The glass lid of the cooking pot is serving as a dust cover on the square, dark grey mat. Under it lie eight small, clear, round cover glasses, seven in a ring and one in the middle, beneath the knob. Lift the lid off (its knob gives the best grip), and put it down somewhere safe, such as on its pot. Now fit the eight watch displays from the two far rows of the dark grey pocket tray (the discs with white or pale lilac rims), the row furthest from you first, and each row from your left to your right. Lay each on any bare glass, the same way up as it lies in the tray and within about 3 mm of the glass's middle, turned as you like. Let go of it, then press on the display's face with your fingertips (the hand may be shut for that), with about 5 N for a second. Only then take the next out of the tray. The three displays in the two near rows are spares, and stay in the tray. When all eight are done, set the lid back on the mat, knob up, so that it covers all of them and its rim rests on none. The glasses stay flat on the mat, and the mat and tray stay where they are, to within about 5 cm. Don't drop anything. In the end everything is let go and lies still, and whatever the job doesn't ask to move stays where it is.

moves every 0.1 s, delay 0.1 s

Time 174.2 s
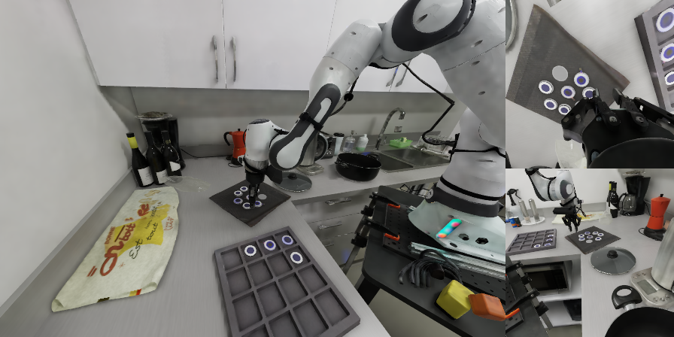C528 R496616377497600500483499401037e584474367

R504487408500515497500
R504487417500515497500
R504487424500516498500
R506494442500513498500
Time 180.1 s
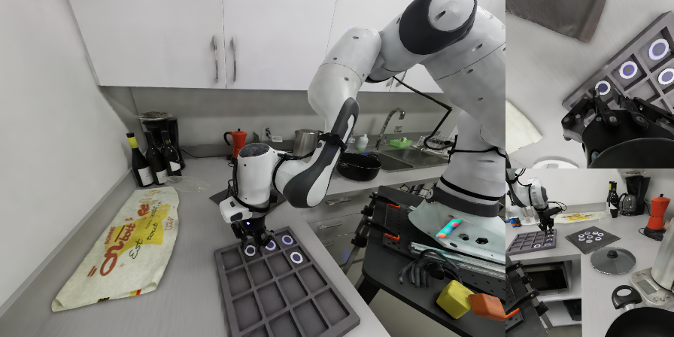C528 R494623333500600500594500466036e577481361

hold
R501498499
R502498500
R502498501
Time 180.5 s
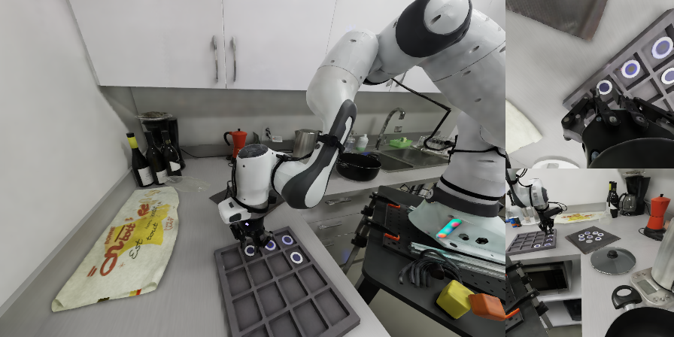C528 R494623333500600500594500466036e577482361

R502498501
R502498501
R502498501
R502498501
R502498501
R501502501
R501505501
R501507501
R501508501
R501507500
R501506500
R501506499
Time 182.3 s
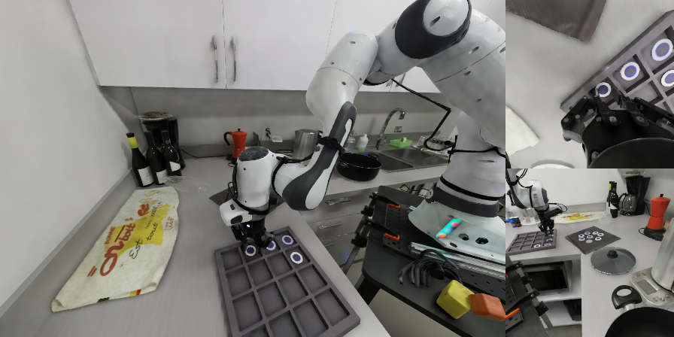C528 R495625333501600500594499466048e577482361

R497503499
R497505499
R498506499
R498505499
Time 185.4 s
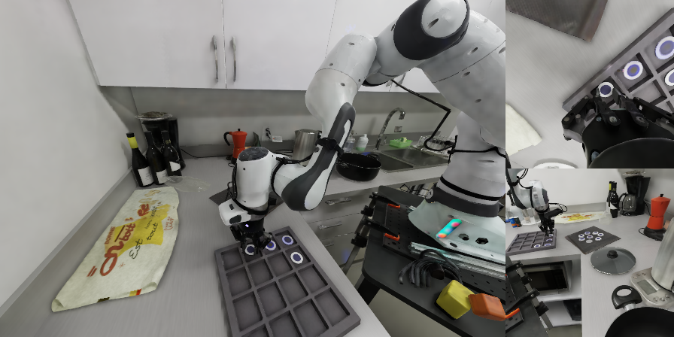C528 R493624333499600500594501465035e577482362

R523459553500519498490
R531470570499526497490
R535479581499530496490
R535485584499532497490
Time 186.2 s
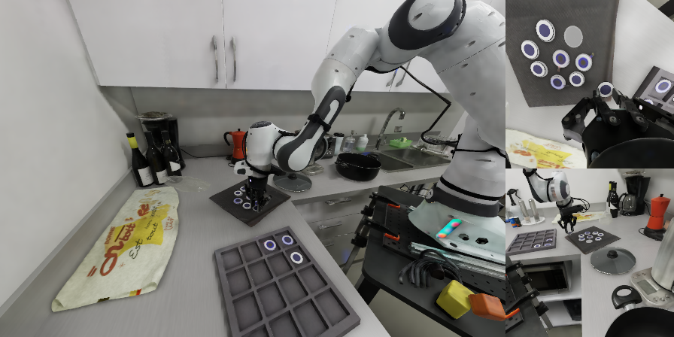C528 R500617378500600501565501424035e587474375

R523486568498533499490
R519487561498532500490
R513492544498525500490
R509498529498518500490
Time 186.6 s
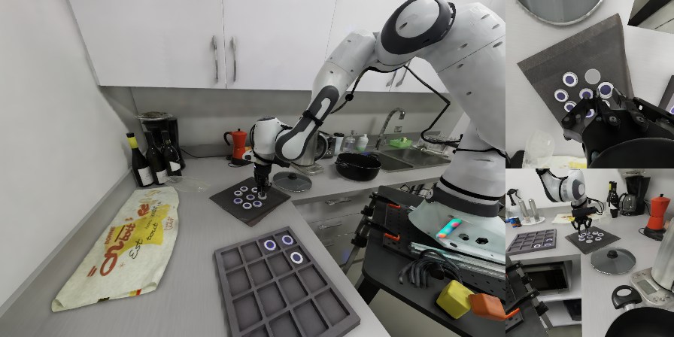C528 R506617403500600501537501407035e591475381

R505506513498511500490
R502513504497506500490
R500515498497504500490
R499513495497502500490
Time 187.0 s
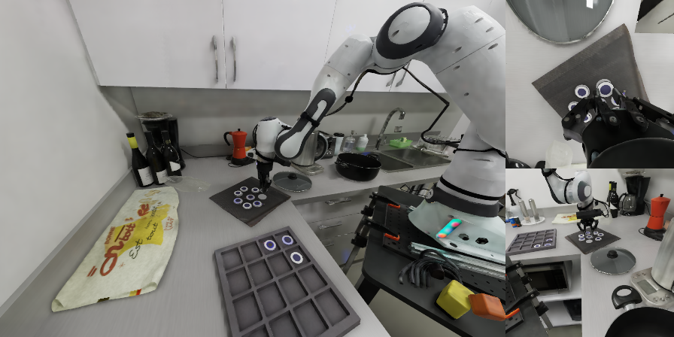C528 R509621411500600502527502404035e591477384

R498509494497502500490
R497504494
R497499494
R498496494
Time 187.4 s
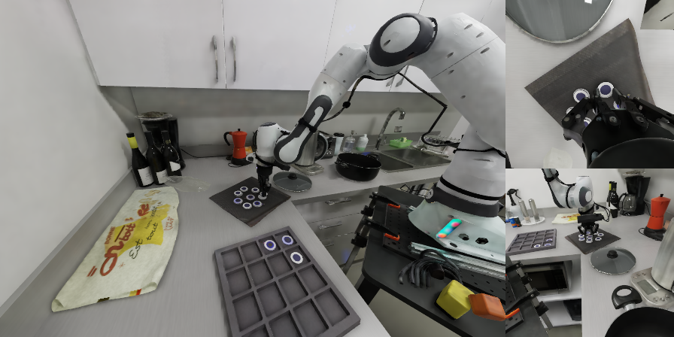C528 R509625411500600501526501404035e590480385

R498494494
R499493494
R499493494
R500493493
R500493493
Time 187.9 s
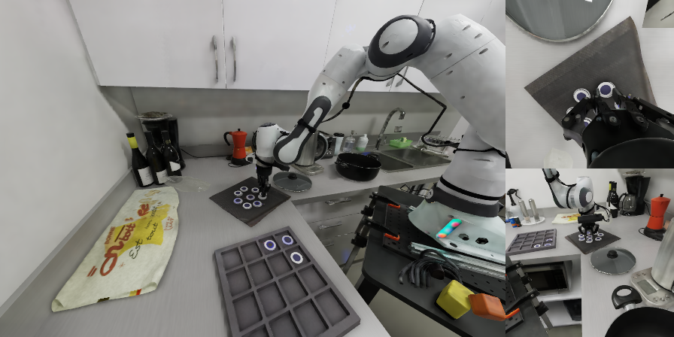C528 R508625411500600501526501403035e590481385

R500493494
R501493495
R502494497
R504495499
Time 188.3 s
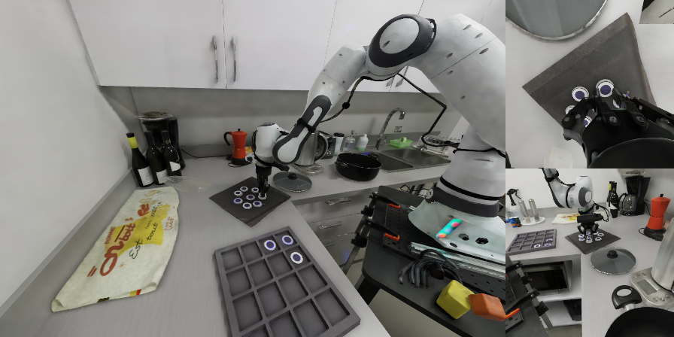C528 R507624410499600500525500403035e590480385

R505497499
R506498499
R506499498
R504500499
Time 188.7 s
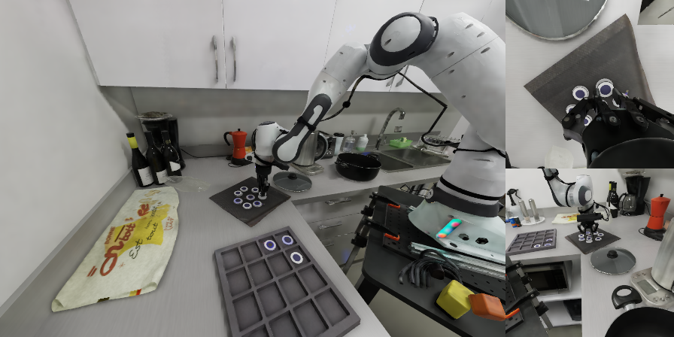C528 R508623410500600500525500403035e590480385

R503500499
hold
hold
hold
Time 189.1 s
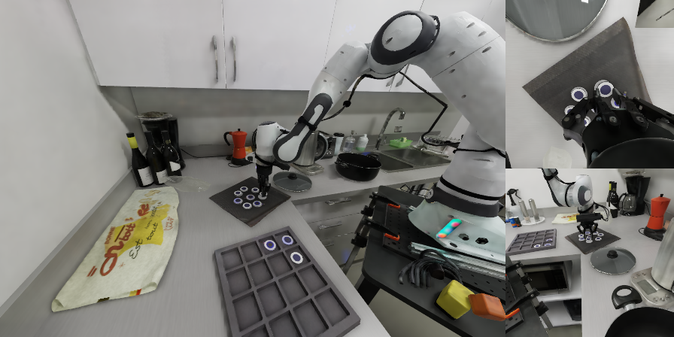C528 R509623409500600499525499403035e590479385

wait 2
R497502502
R494505502
R493507501
R493509501
R494510501
R494512501
R495513500
R495514501
R494512501
R493511502
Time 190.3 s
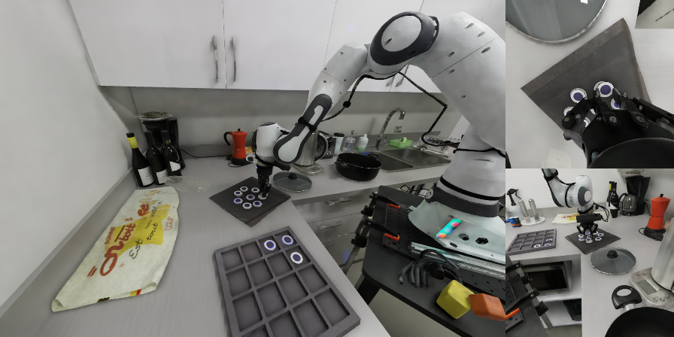C528 R509624409501600499525499403035e590479385

R493510502
R493509503
R493509503
R492509503
R493507503
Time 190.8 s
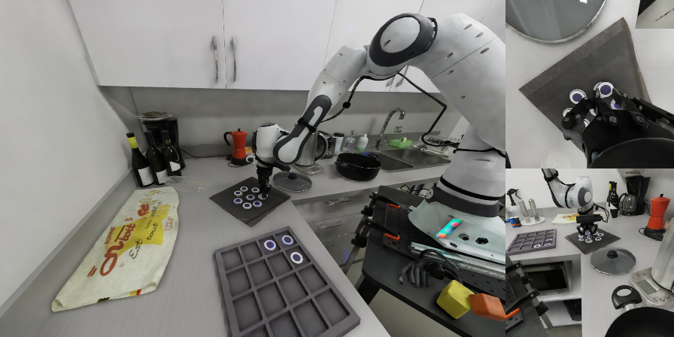C528 R509625409501600498525498403035e590481385

R494505502
R496502501
R497500501
hold
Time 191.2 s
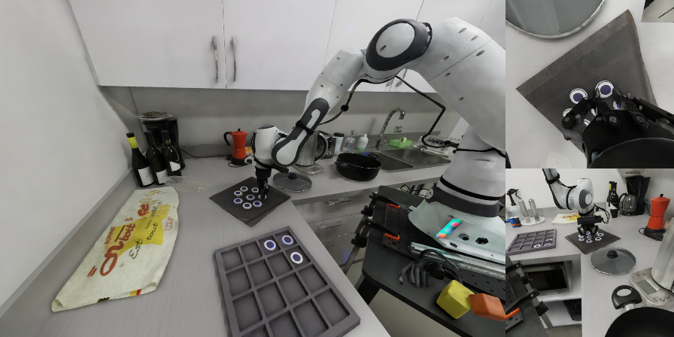C528 R508627409500600499525499403035e589482385

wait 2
R502499500
R502499500
R502499500
R502499500
R502499500
R502499499
R502499499501500500515
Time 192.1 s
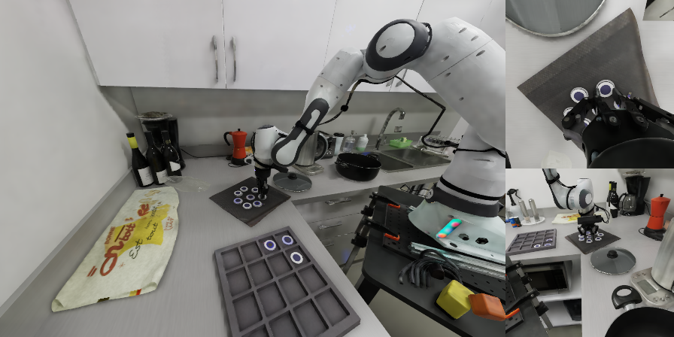C528 R507627410500600499526499403035e588482385

R502499499500500500515
R502498499500500500515
R502498499500500500509
R502495499
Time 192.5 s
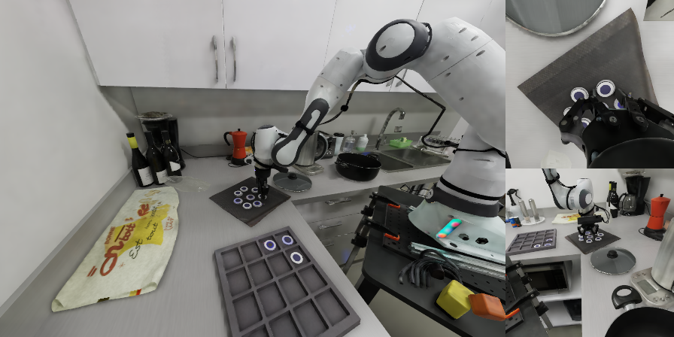C528 R507627410500600499526499403050e589482385

R502493499
R502490499
R502488499
R504488500500501500460
R507490501500501499460
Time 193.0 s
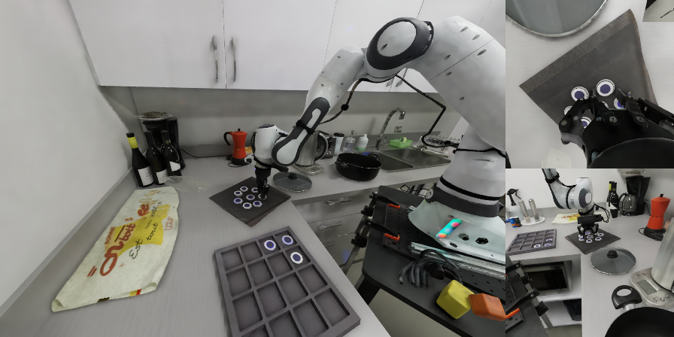C528 R507626410500600500526500403049e589482385

R507493501500501499460
R506496501499501499463
R505500500499501499473
R504503500499501500483
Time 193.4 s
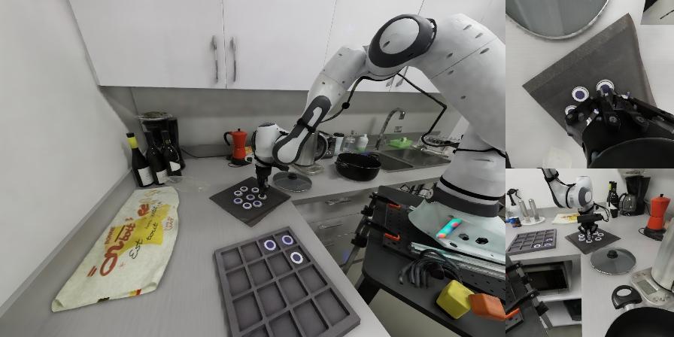C528 R508625410500600500526500403013e589480385

R504505500499501500493
R502506500
R501507500
R500509500
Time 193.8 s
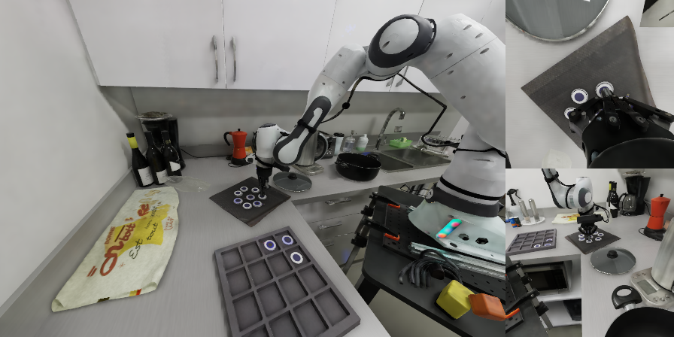C528 R509625410500600500526500403000e589480385

R499508501
R498507501
R498506501
R497505501
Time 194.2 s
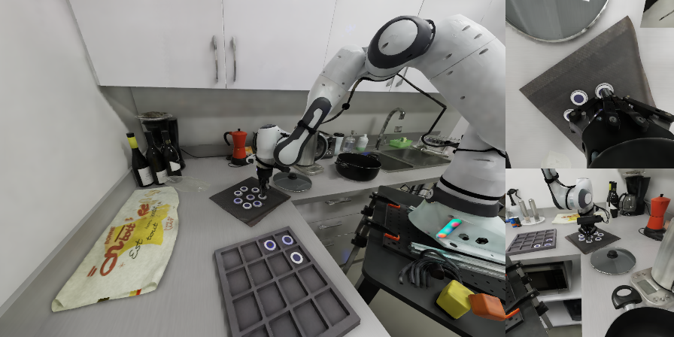C528 R509626410500600500526500403000e589481385

R497504501
R497504501
R497504501
R497504501
R497504501
R497504501
R497504501
R497504501
R497504501
R497504501
R497504501
R499497500
R501491499
R502482499
R503473498
R509455503500501500540
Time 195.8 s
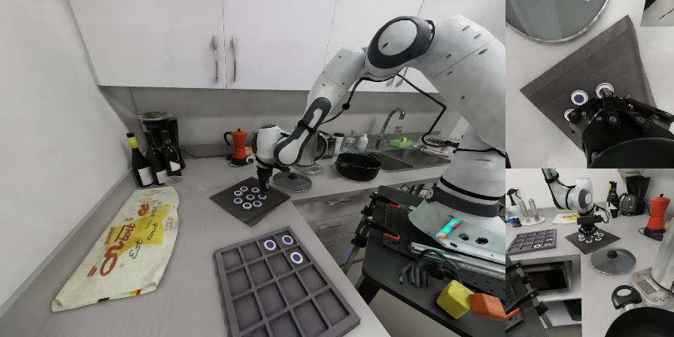C528 R509626410499600499525500403000e591480385

R516439507500503499540
R538436521500509498540
R558440531499515497540
R575456540498519496540
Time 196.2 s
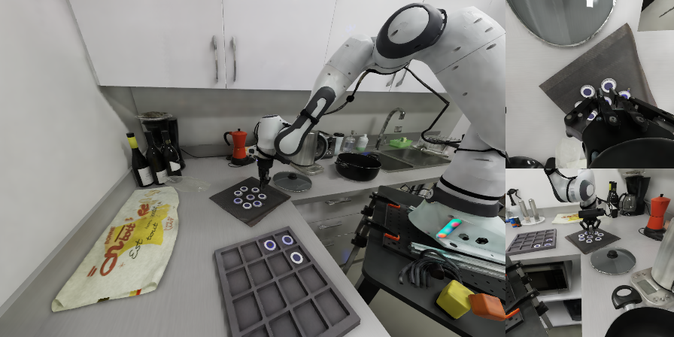C528 R510615416497600501520502402027e595474386

R584471544498521497537
R586482545498522497528
R583487544498523498519
R576488542498522499509
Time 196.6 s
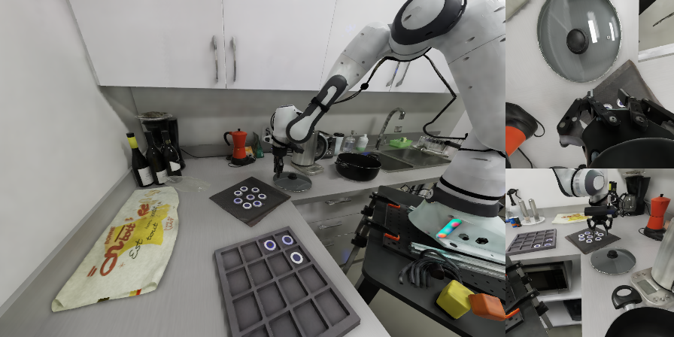C528 R534609436500600501497501400069e607466389

R570487539499521500500
R554489529499517500500
R541492518499514500500
R524497505499509500500
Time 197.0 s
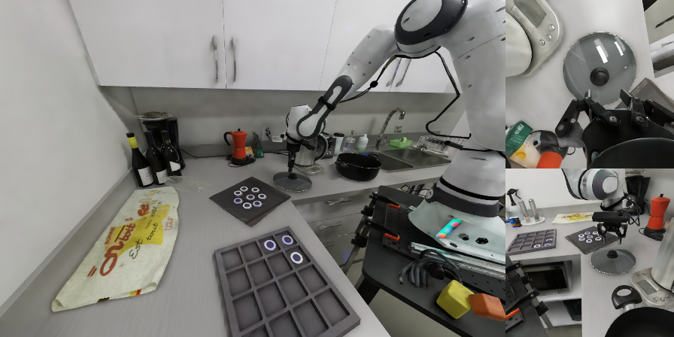C528 R552610450500600501479501402069e613465392

R513501497499505501500
R506502492
R503502491
R503500493
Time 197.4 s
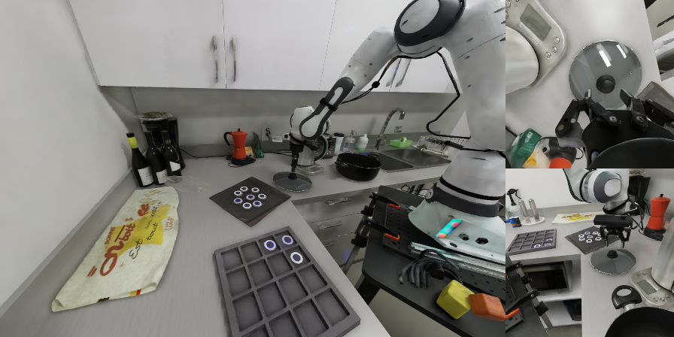C528 R555611451500600501476501403069e614465393

R503498494
R503496494
R502495494
R502495494
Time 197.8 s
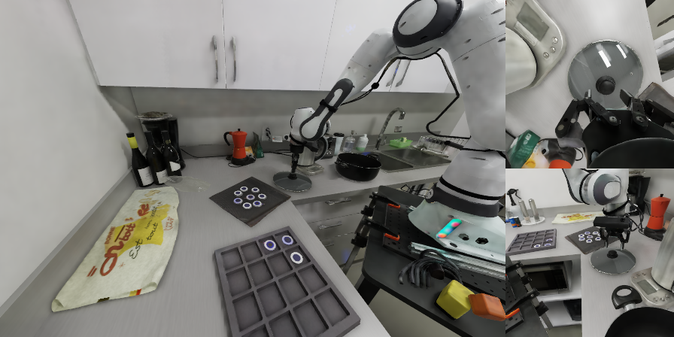C528 R555612451500600501476501403069e614465394

R502495494
R502494494
R502494495
R502493496
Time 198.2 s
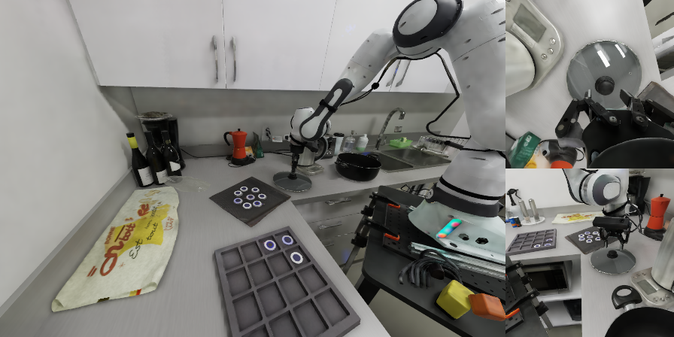C528 R555612450499600500473499404069e614465393

R502494498
R502495499
R502497500
hold
